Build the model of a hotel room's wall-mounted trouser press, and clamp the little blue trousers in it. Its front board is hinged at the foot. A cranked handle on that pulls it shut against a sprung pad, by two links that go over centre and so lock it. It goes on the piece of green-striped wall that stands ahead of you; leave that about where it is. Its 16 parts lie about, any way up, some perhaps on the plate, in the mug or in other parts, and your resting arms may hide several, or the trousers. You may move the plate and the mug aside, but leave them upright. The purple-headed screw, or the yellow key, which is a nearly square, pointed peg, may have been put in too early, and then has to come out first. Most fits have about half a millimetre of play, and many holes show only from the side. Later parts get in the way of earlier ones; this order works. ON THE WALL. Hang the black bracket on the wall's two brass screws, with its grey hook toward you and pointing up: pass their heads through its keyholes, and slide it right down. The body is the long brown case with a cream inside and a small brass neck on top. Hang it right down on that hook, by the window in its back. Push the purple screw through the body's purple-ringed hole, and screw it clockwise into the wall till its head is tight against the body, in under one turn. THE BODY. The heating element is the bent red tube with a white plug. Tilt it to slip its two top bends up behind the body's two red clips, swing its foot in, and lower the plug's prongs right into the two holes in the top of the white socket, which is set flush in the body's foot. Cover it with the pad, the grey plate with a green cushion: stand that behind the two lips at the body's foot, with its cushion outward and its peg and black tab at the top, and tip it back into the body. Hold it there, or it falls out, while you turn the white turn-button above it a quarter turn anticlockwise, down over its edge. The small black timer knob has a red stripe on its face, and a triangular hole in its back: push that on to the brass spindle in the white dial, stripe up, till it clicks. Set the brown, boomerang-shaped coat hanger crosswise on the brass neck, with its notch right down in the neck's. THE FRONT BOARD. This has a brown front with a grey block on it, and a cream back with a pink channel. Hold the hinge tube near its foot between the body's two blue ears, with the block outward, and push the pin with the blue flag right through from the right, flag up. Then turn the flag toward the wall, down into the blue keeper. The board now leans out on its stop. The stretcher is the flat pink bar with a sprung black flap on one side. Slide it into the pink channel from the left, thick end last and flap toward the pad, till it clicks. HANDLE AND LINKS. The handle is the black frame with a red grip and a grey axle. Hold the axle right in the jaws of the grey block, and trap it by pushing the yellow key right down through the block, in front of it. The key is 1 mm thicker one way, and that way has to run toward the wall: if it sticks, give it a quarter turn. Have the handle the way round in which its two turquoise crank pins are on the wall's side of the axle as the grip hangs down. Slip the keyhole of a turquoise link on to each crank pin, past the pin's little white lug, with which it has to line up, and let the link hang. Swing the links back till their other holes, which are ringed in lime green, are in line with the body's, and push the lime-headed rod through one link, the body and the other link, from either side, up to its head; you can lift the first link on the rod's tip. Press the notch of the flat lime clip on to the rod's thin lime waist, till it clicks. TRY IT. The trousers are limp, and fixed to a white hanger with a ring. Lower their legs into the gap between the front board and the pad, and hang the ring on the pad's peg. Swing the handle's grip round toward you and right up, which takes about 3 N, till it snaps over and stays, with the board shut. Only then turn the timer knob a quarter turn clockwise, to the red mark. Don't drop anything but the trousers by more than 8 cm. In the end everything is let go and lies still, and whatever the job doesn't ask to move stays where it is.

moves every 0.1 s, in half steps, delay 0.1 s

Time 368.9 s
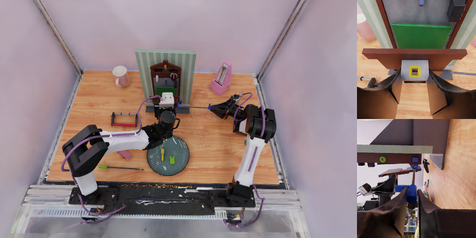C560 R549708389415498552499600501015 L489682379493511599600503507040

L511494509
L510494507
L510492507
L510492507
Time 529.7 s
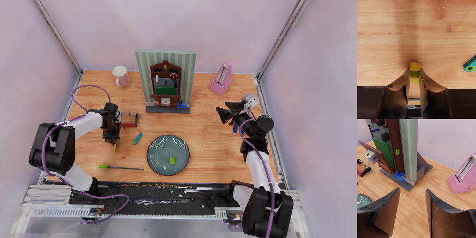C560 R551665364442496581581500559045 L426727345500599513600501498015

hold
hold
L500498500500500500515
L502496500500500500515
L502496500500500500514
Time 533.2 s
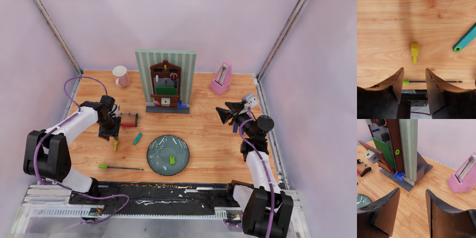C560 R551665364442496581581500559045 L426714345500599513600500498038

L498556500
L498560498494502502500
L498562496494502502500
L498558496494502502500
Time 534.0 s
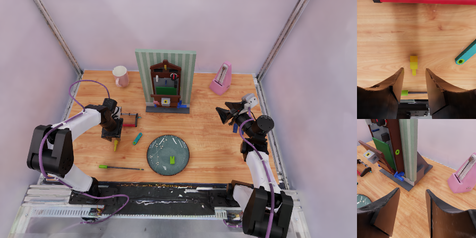C560 R551665364442496581581500559045 L427721348501599515600500497038

L495548488492500500500
L495546488492500500500
L495540488494500502500
L495532488494500502500
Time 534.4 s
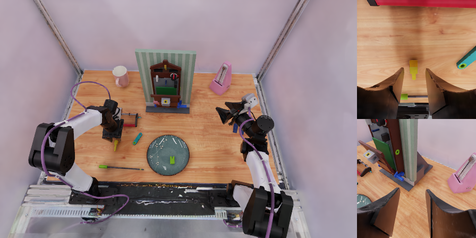C560 R551665364442496581581500559045 L427724348500599515600500497038

L495528486494500502500
L495526486494500500500
L495526486494500500500
L495524486494500500500
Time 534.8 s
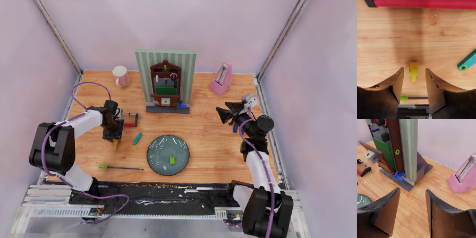C560 R551665364442496581581500559045 L427725348500599515600500497038

L498516492
L498506498
hold
hold
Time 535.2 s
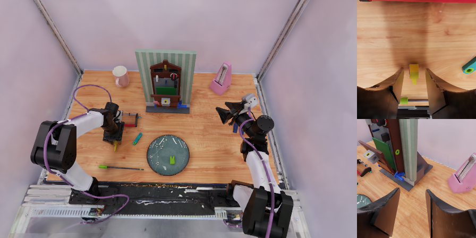C560 R551665364442496581581500559045 L426728346500599512600500497038

hold
hold
L500498498498500500462
L500498498498500500462
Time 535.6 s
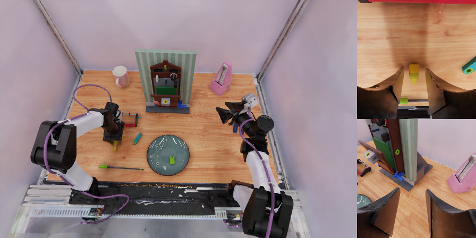C560 R551665364442496581581500559045 L426728346500599513600500497033

L500498498498500500474
L500498498498500500486
L500498498498500500486
L500498498500500500486
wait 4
L500478502
L500456502
L502436502
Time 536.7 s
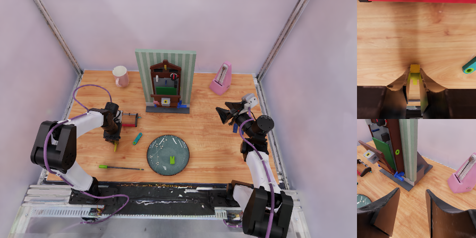C560 R551665364442496581581500559045 L426728346500599512600501497015

L502418508
L501448510506498500490
L498482506
L498512500
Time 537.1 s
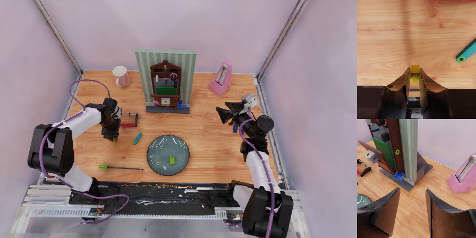C560 R551665364442496581581500559045 L426720347500599512600500497015

L498522500
L498528498
L498530502
L498530506
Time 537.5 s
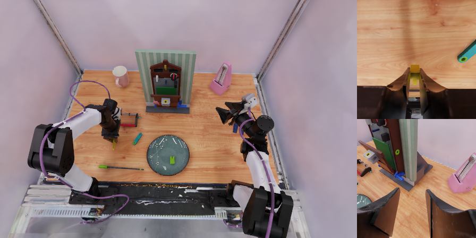C560 R551665364442496581581500559045 L426722346500599511600501497015

L498526506
L498524506
L498524506
L498522506
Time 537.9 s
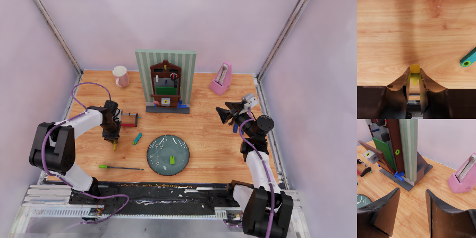C560 R551665364442496581581500559045 L426724346500599511600501497015

L498518506
L498514506
L498510506
L498510504
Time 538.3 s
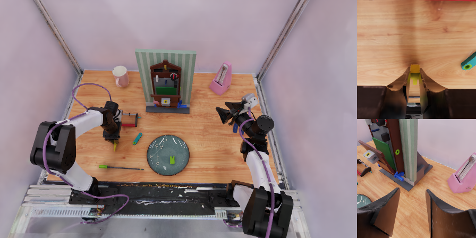C560 R551665364442496581581500559045 L426726346500599512600501497015

L498510502
L498510502
L498508500
L498504502
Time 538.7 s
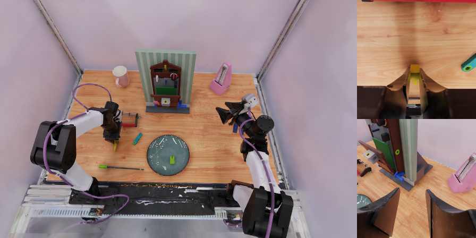C560 R551665364442496581581500559045 L426727346500599512600500497015

hold
hold
hold
hold
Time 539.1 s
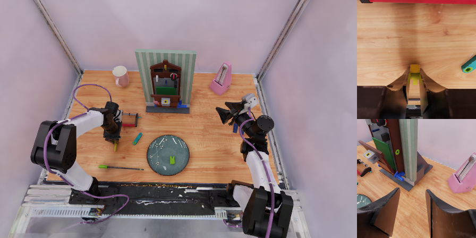C560 R551665364441496581581500559045 L426727346500599512600500497015

L502500500500500500515
L506498500498502500515
L506498500498502500514
L504498500
L504496500
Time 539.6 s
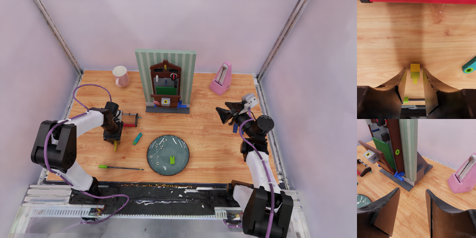C560 R551665364441496581581500559045 L426727346500599512600501497029

L504494500
L504494502
L504496502
L502496504
L502496504
L502496504
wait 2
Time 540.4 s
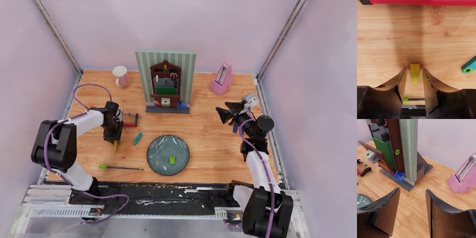C560 R551665364441496581581500559045 L426727347500599512600500497029

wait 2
L502482498
L502464498
L500448496
L500438496
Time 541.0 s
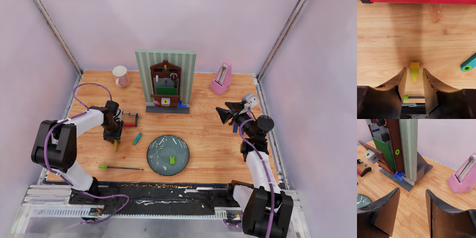C560 R551665364441496581581500559045 L427725347500599510600501496029

L497432490504498498510
L495430486506496498510
L495448484504496498508
L495468486
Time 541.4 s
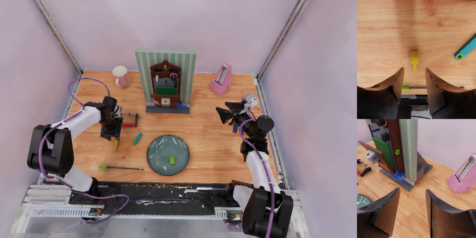C560 R551665364441496581581500559045 L427717347500599512600500496038

L498484492
L498490496
L498490498
L498490500
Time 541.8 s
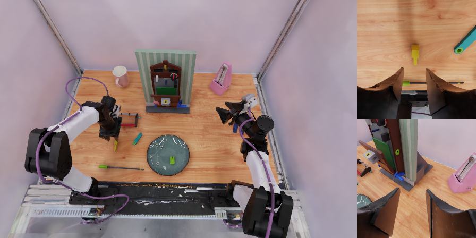C560 R551665364441496581581500559045 L426715345500599511600501496038

L500490502
L500492502
L500494502
hold
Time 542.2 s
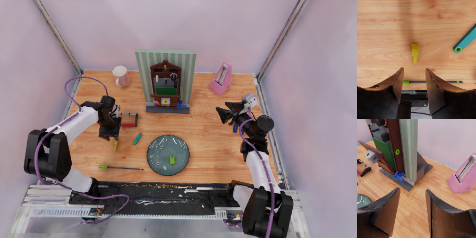C560 R551665364441496581581500559045 L426714345500599513600500497038

hold
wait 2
L490498529502500502500
L481492557506502502500
L473484582508502502500
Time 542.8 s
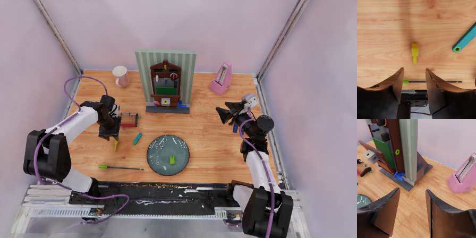C560 R551665364441496581581500559045 L426713346501599514600500498038

L469488590508504502500
L469492584504508502500
L479500553500510502500
L479506555500510502492
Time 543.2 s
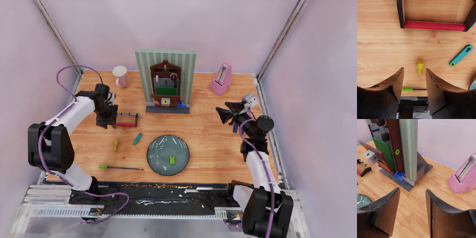C560 R551665364441496581581500559045 L422708361501598521600499500038

L479512551500510502493
L477512561500508502494
L477514559500508502500
L484516541500508502500
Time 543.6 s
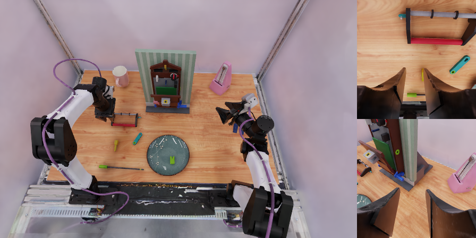C560 R551665364441496581581500559045 L419706369501597524600500499031

L490526529498508502500
L493534518496506502500
L493538522498506502500
L493538524
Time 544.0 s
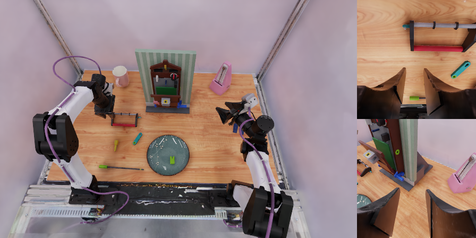C560 R551665364441496581581500559045 L418707373501597525600500498031

L492536529
L494534528
L494534528
L494532528
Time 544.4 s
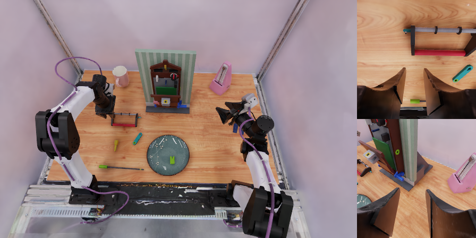C560 R551665364441496581581500559045 L418710375501597524600500497031

L493526524
L495522520
L495520516
L497520514
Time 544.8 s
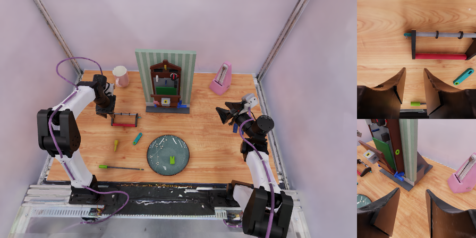C560 R551665364441496581581500559045 L417711376500597524600500497031

L497520514
L497520514
L497518512
L496512508
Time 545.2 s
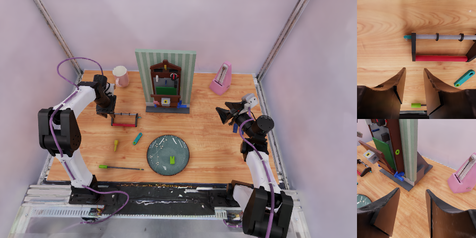C560 R551665364441496581581500559045 L417713377501597524600500496031

L498502504
L500496502
hold
hold
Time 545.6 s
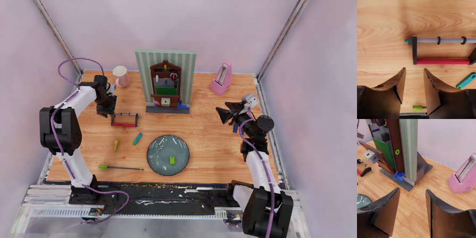C560 R551665364441496581581500559045 L417714378501597525600501495031

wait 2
L500518502
L500536506502498500500
L500538506
L500552502
L500556496
L500556494
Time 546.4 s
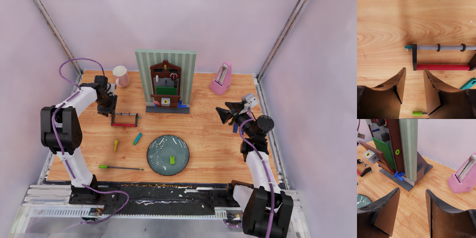C560 R551665364441496581581500559045 L417716381501596528600501495031

L500552492
L499540490
L499536490
L499536488
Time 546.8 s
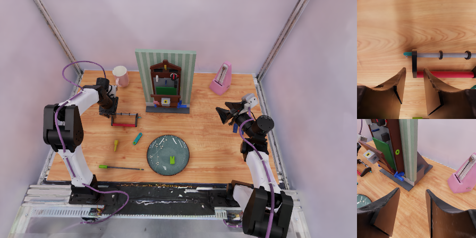C560 R551665364441496581581500559045 L417721382501596528600501495031

L499540486494498498500
L499544484494498498500
L499544484492498498500
L499536484494498498500
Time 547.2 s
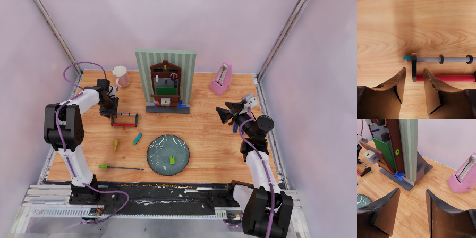C560 R551665364441496581581500559045 L417723382501596528600500495031

L499530484494498500500
L499524484494498500500
L499522484494498500500
L499520482494498500500
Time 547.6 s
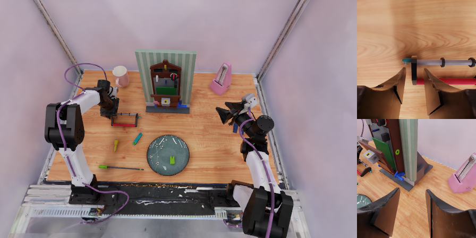C560 R551665364441496581581500559045 L417725382501596528600500495031

L499520482494498500500
L499520482494498500500
L497514488
L498508496
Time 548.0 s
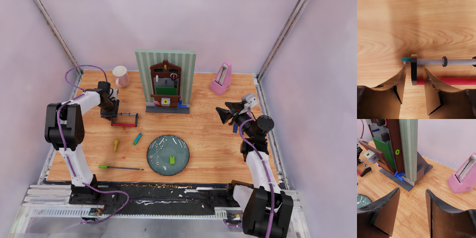C560 R551665364441496581581500559045 L417727381501596527600500495031

hold
hold
hold
hold
L500498500500498500469
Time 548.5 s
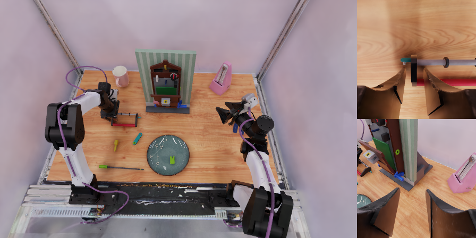C560 R551665364441496581581500559045 L417727380501597526600500495031

L500498500500500500469
L500498500500500500480
L500498500500500500493
L500498500500500500493
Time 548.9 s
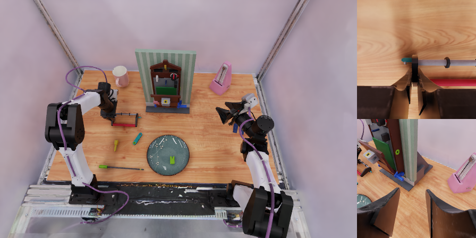C560 R551665364441496581581500559045 L417727380501597526600500496008

L500498500500500500493
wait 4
R480504493491504513500 L500476500
R459508484481508525500 L500456500
R442512475472512538500 L500434500
R446516473464518544500 L500416504
R458520474461524548500 L512402501514502497493
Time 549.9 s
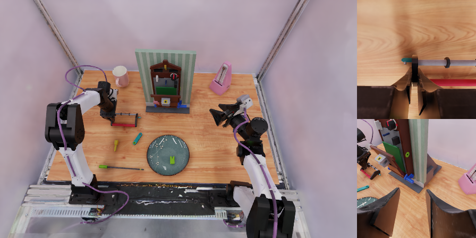C560 R542665361440494580579510560045 L417725379501597523600500496008

R465524476457528551500 L524390495526502495493
R473528478457528547500 L541380488536504492493
R479526481460528544500 L555380485541506488493
R487524487464528538500 L563396488539508486493
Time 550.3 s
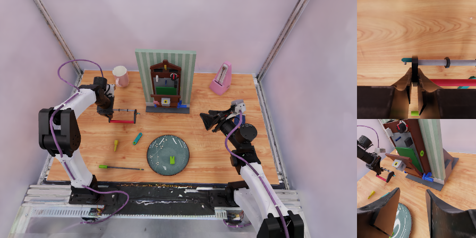C560 R532665355445495583577535553045 L418713378502595531600500497008

R489528489466526534500 L578414492539510482493
R487526487468526534500 L584426489537510480493
R487524487470524532500 L589430487535510478493
R485522485470524532485 L597432488537510476493
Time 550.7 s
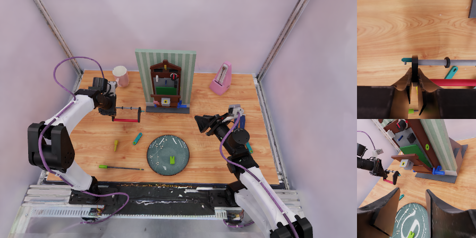C560 R527667351451498587573554543045 L426703374508589544600495492008

R485520487470524532485 L602432492538508472493
R485520487470524532489 L602438490536508472493
R483518489470526532500 L604442490536506470493
R483516491472526534500 L606440492538504470493
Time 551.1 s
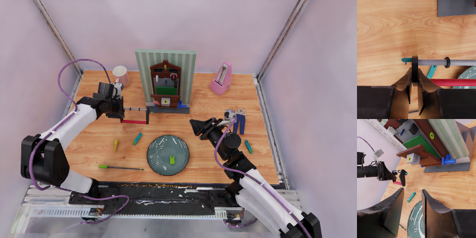C560 R520669346454503589566568531030 L439698370518583553598487487008

R484512493474526532500 L602442494538504470493
R484508499476526533500 L600436500538500472493
R482506503476526533500 L599430508540496472493
R478506505476526531500 L595428511540492472493
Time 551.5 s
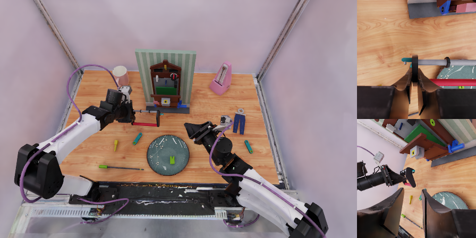C560 R515672342459508591556580519030 L454695365529574561596478482008

R473500512476524533500 L593424515539488474493
R471488520480524535500 L583422519537486476493
R473478526484522535500 L573420524535486478493
R477472525490520531500 L562424527533486480493
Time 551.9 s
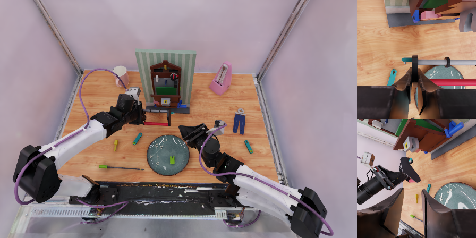C560 R509678342463517592548588503030 L467691364533565568594473481008

R480468529496516528500 L552428529529488482493
R484458533499514526500 L546432529525488483493
R484458535503512522500 L542436530523490485493
R488460535503512520500 L538440528521492485493
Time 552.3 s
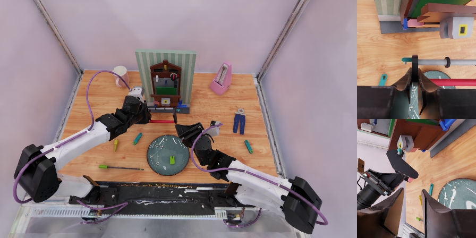C560 R505681344466522592542590494030 L472687365532559574594470483008

R490460533505510518500 L535442524519494487493
R492460533505510516500 L535444522519496487493
R492460533505510516500 L535442522519496487493
R492460535505510516500 L535444520519496487493
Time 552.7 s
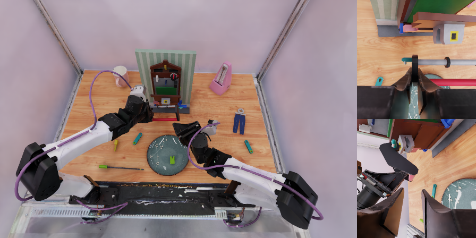C560 R503681346467522592539592492030 L475685366531557576594469484008

R496460530505510514500 L531448520517496489493
R497460524507508512500 L527450518517498489493
R501460520507506510500 L523452519515498489493
R503460518507506510500 L521454517515498489493
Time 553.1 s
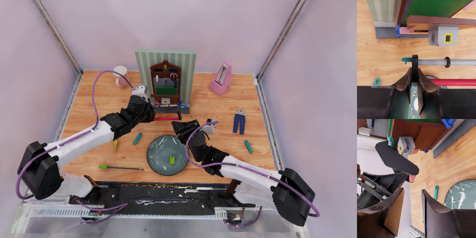C560 R501681348467522592537592491030 L476684366531556577594469484008

R503462518507506510500 L521454517515498489493
R501462518507506510500 L521454517515498489493
R501466514506506508500 L519456515513500489493
R501478510504504504500 L513468511510500491493
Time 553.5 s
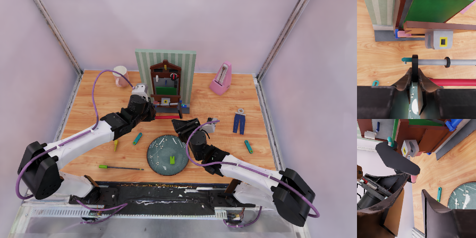C560 R501678349468520593534594492030 L478681367532553579593468484008

R502494506 L506484506506500496493
R504502504
R504506502
R502504500 L498504496
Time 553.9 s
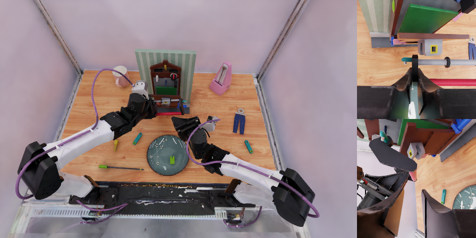C560 R501676350469518593533594493030 L479678369533548581592465483008

L498506496
L498504496
L498506496
L498506496
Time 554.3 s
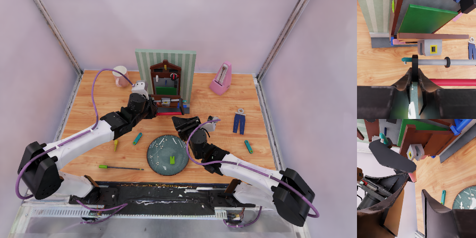C560 R502676351470518594533594493030 L479678369533548581592465483008

L498506496
L498506496
L498506498
L498506498
L498504498
L498504498
L498506498
L498504498
L498504498
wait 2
R499504514
R497506526
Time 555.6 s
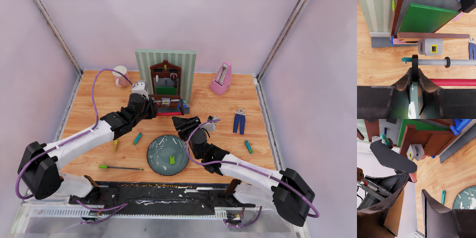C560 R502676351470518594533594492030 L479678369533548581592466483008

R492504533
R488490531504494502500
R483476519506492506500
R483472515508492508500
